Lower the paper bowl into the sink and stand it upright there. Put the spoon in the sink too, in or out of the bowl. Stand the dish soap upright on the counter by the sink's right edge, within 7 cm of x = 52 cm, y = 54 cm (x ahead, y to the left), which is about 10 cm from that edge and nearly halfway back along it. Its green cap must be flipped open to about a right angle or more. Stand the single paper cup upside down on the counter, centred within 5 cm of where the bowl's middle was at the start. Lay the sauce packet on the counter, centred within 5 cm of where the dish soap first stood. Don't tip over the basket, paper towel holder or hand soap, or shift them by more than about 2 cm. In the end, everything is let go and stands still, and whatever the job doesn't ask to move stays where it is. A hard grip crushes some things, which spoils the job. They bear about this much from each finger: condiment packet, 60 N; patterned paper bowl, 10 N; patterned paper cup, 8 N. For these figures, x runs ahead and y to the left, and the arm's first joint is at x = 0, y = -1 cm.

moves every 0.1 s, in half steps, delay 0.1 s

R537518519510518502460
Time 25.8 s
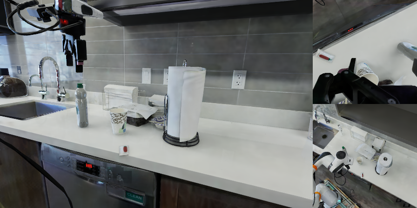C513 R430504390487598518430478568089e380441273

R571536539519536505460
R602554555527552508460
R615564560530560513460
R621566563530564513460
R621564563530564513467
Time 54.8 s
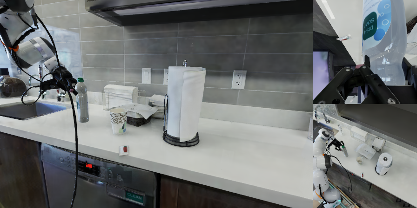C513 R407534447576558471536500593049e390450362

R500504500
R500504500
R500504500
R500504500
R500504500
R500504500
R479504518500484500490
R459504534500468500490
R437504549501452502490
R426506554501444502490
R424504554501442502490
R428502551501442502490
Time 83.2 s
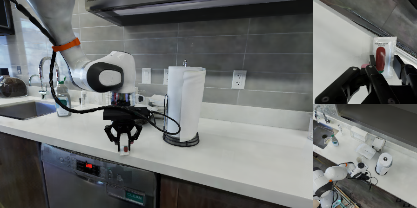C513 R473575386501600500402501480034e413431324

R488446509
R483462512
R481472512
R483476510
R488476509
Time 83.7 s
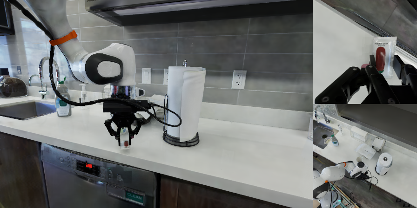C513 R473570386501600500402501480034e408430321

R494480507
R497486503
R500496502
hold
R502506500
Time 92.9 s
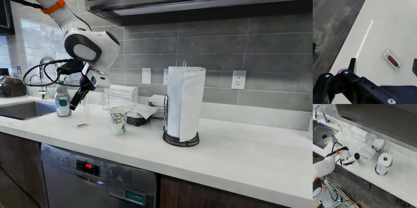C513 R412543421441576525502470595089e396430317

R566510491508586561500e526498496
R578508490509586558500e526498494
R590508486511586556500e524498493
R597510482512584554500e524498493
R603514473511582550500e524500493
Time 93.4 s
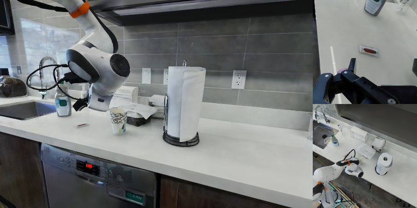C513 R427541421443548567563472573089e400429315

R605518463509580547500e522500493
R603522456510574544500e522500495
R596526451509568539500e520500494
R587528446508562535500e519500496
R574530448505554532500e517500496
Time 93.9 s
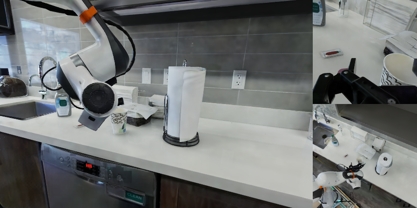C513 R449541416476527593595486529089e402429313

R557532450504544528500e517500498
R541532458501534523500e515500499
R522530468500522518500e514500501
R505528479496510516500e511500505
R495526486495504511500
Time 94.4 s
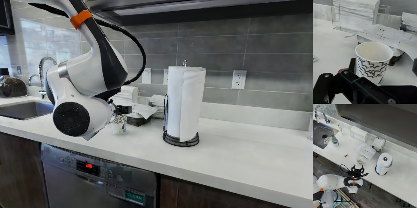C513 R460542409498520598600495503089e403429312

R490526491495500511500
R487526493495500511500
R485526492493498511500
R485528492493498511500
R487526495493498511500
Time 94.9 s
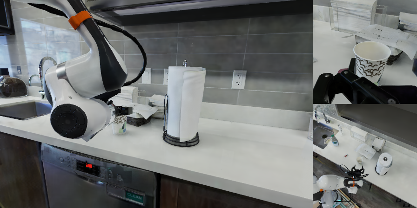C513 R461542408499520598600496501089e404429312

R490520498494498509500
R494514499495498505500
R498508501
R498504501
hold
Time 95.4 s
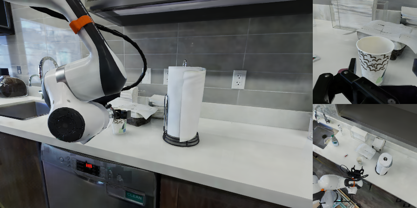C513 R459545408499521598600501501089e405429313

hold
hold
R503496503
R502496500
hold
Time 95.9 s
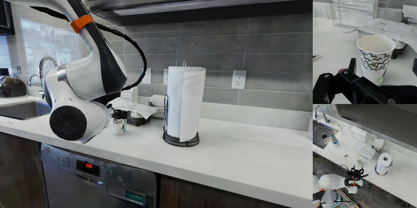C513 R459545408498522597600500502089e405429313

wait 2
R498524516
R497550530
R496570542
R499586557
R502594568
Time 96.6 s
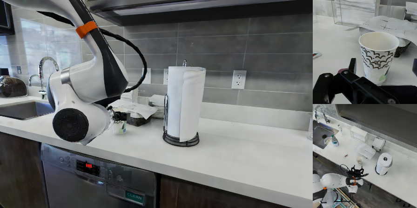C513 R458549410497524597600501503089e409430316

R505578559
R508568561506504499500
R510558564507504497500
R508544570507504497500
R507536574505504497500
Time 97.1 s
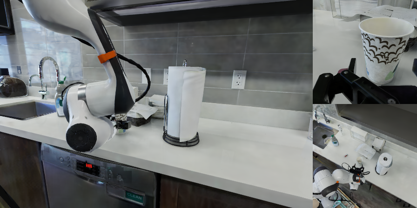C513 R457561420496524597600502504089e423434328

R507530574505504497500
R508528570503504497500
R509526549501506496489
R510526529499506496489
R509524512499506494493
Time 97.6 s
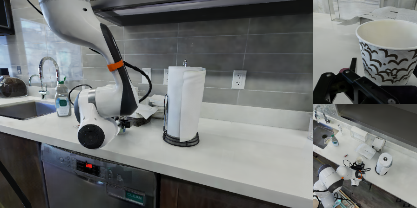C513 R457563432495522597600503504082e429438335

R509520504499506494500
R510518500499506494500
R510516500499506496500
R506516501
R504512501
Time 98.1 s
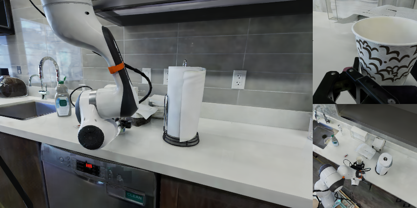C513 R458564433497522598600501503078e430439336

R501506502
hold
R502484499508500500500
R503468497515500499500
R502456492520500501500
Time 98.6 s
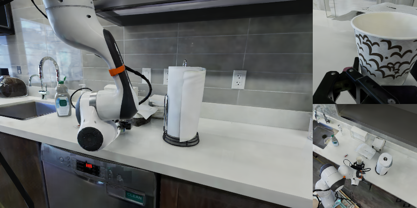C513 R458565433498522598600500502078e431440337

R501448486522500501500
R500444473518500500500
R498440465512500501500
R494448466508498500500
R490454471508498500500
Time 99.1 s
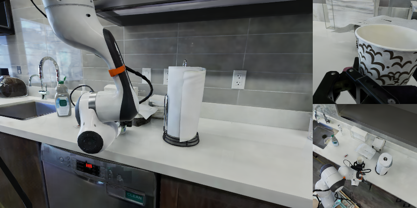C513 R460560433500514599600500500078e431439336

R488462474506496501500
R487470478505496503500
R489474479505496503500
R488474481505496503500
R492478482505496503500
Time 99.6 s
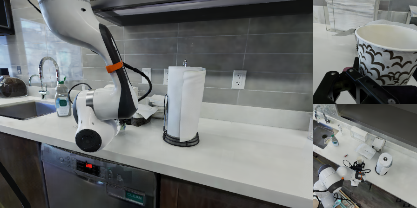C513 R459557432499512599600499501078e429438334

R495482486
R497488493
R498496500
hold
R499504504
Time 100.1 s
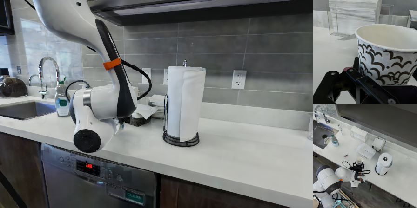C513 R458554429498510599600500502078e427436332

R499504504
R499504504
R499504504
R499504504
R499504504
R499504504
R499504504
R515500487494508482500
R531498472490514463500
R567498444486518439500
R597494420481522422500
R615492406480522411500
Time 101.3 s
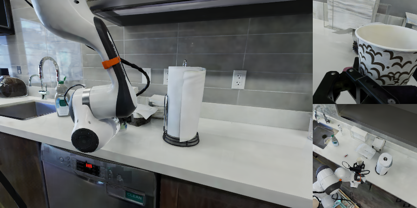C513 R462555427503513599598483499078e426436330

R619490403477520406500
R604492417475514404500
R585496434474508401500
R561500459470502400500
R547502474467498398500
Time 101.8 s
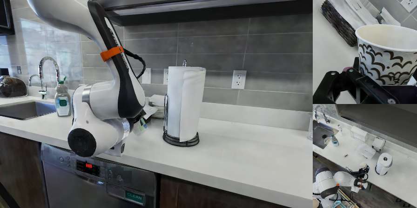C513 R482554413521517596573431497078e425434325

R534504494465494397500
R529502507463492395500
R525504516461492394500
R520504521459490394500
R517508524459488396500
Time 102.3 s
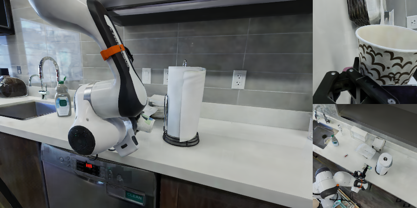C513 R486555412527520594517403516078e425434325

R517508524457486395500
R519512525456484397500
R520514527454482397500
R519518525456480399500
R519522525455480401500
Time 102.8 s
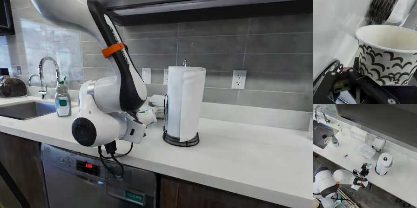C513 R487555417529523593454419535078e424434327

R516526518458480406500
R515528514462480409500
R515528508467484420500
R516528504471486430500
R514524501476490443500
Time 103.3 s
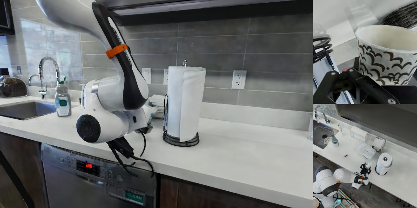C513 R488557420529525592415463537078e425435329

R514520501482494455500
R515514499486498470500
R515510499490502481500
R516508500493504488500
R515508499494504490500
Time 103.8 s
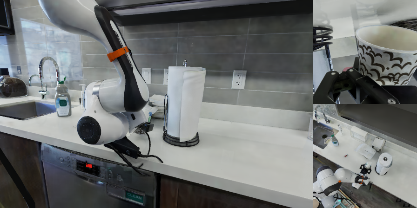C513 R488558420529526592407484534078e426436330

R515508499494504490500
R515510497496504493500
R513510499495504495500
R509508498
R504506499
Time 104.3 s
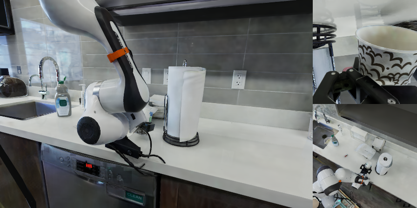C513 R489559420531526591407487535078e427436330

hold
hold
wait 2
R500502500
R500508500
R500508500500500500510
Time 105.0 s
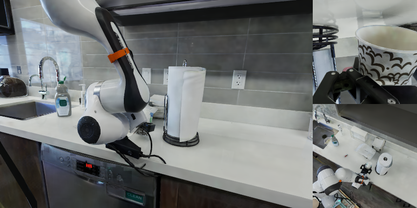C513 R490560420532527591407488536078e427436330

R500506500500500500510
R500502500502500500507
hold
hold
hold
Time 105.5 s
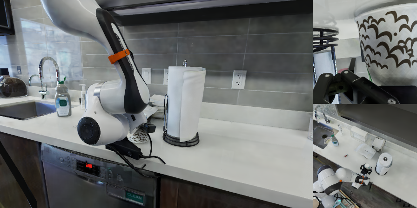C513 R490561420532527591407488536089e427436331

hold
hold
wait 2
R492498480499502506500
R484498455497504514500
R475498432493504519500
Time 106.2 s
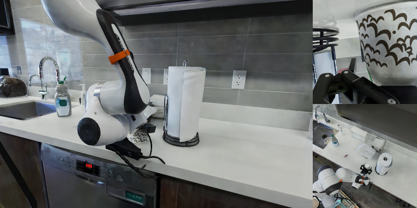C513 R490561419532527591408488536089e427436330

R466494416490506524500
R458488400486506532500
R452482388483510537500
R454482399491518549460
R458484416499526557460
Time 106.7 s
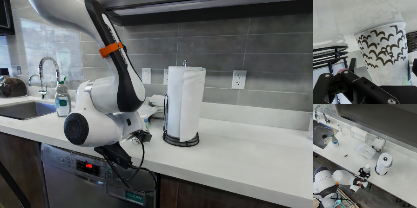C513 R486564406532538587414474543087e423433325

R464492444511536568460
R469502464520544574460
R474510478523548577460
R477514484524552580460
R478516489526552580460
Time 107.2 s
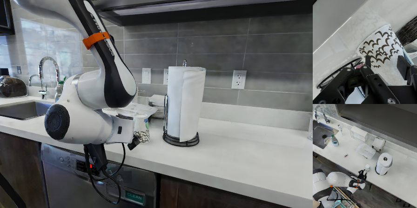C513 R482564399535544583445438556043e416431320

R478518491526554582466
R479522493526554582476
R479524495525552584485
R479524495523548575494
R481524495521542569500
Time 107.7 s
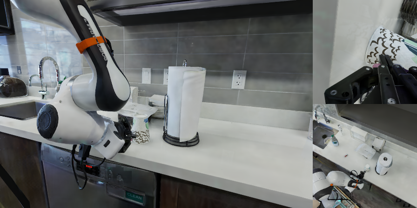C513 R481567398539547579502413550005e416431321

R484520496514534555500
R484516496510526544500
R488510497505518530496
R490506498502510519514
R492504498497506512500
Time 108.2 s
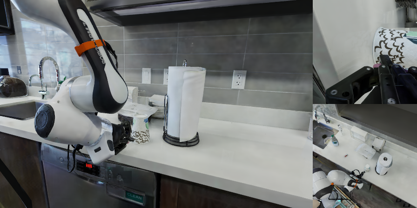C513 R479570397540549577534414538003e416431322

R492504498496502509500
R492504500496502507492
R492502500497500505486
R493500503497500503489
hold
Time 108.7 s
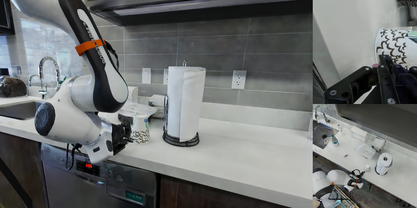C513 R478571397539551576537415538005e416431322

hold
R500496498
R503496497
R501496496
R501496496
R501496496
R501496496
R501498496
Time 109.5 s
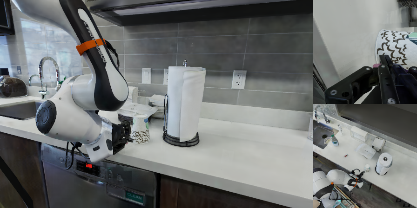C513 R478571398539552576538416538004e416431322

hold
hold
R497500497
hold
hold
hold
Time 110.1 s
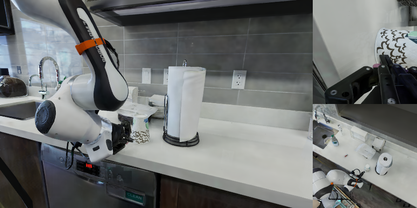C513 R478571397539552576538416538004e416431322

hold
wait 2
R506504518503502505496
R514508536504506507514
R526508555504506509500
R538512573504506509500
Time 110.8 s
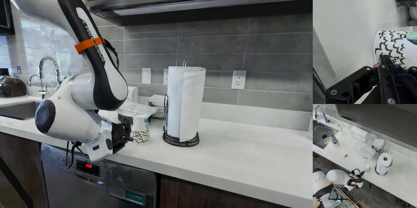C513 R479570399540551576539415537008e416431323

R547520581500502508492
R550526584498502508486
R552530586496502507489
R554532587496502507500
R553532588496502507500
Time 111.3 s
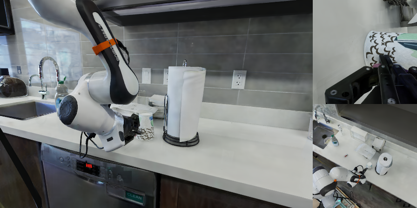C513 R486567411541550577540415534004e420433328

R554534587496502507500
R554534587496502507500
R554534585497502505496
R556534585497502505514
R556536585497502505500
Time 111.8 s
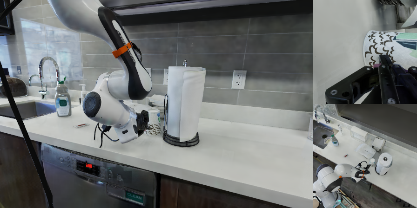C513 R495567424540550577540415534003e427437335

R556538585496502507500
R556538585496502507492
R549538579496500507486
R545540572497500505489
R539540561495500505500e529548562
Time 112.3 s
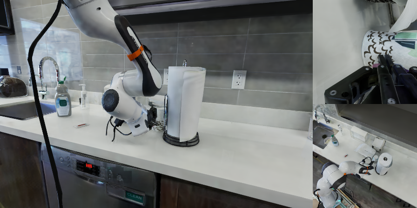C513 R504567437541550577541415533005e432442342

R535540553495500505500e523544559
R506526510495500505500
R481510469495498503500
R462488434
R449464412
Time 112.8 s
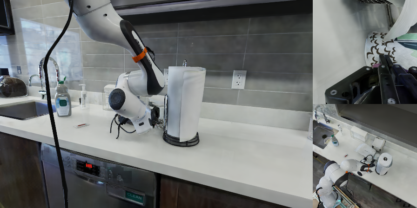C513 R505568442540551576542416534004e433444345

R442438406
R438420405
R444418415500498502540
R452422425501498502540
R462438442501498502540
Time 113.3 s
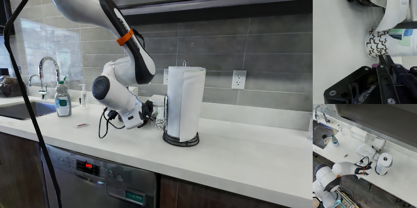C513 R497556428540552575542416535012e423436333

R471454456501498502540
R482478471500498502540
R490494483500498502540
R494506492499498504540
R497512495499498504537
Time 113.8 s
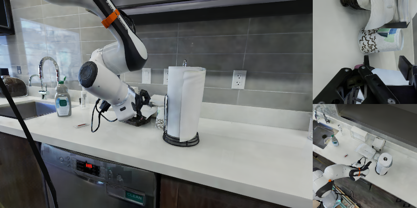C513 R493548422541551576541416534056e414431324

R499512498499498504528
R500512500499498504519
R500510500500498502510
R502508500
R501508502
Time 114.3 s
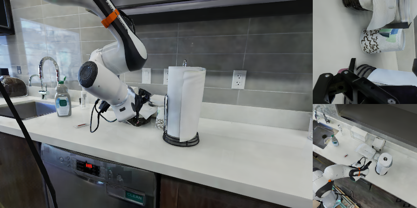C513 R493548421540551576542416535089e414431323

R501506504
R501506506
R501504506
R503502505
R503498505
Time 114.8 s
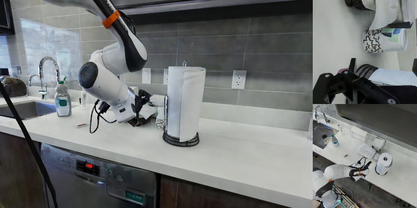C513 R492549421539552576542417535089e414431324

R505498505
R503496503
R503498503
hold
hold
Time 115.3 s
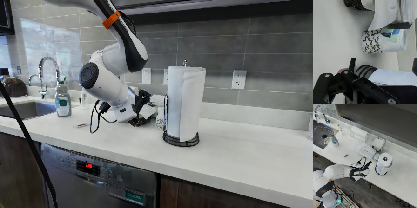C513 R493549421539552576542416535089e414431324

hold
hold
hold
hold
hold
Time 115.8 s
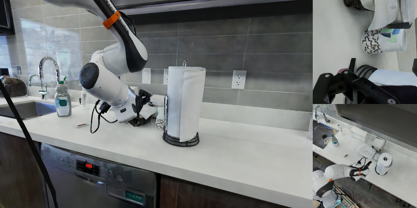C513 R493549421539552576542416535089e415432324

hold
hold
hold
hold
hold
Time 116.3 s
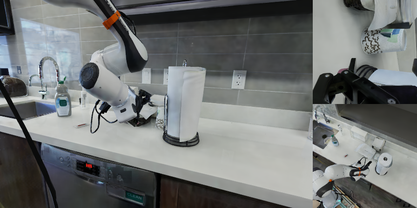C513 R493549421539552576542416535089e415432324

done
